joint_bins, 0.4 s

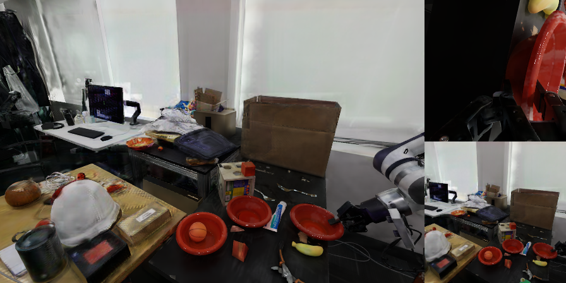R joints -92 76 39 -123 51 166 -77, 417 -159 35, 60 54 -59, 44 39 81, 28. Camera 325 528 564, 70 -62 -36, -66 -75 1

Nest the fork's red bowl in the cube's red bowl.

129 127 127 129 128 126 129 50
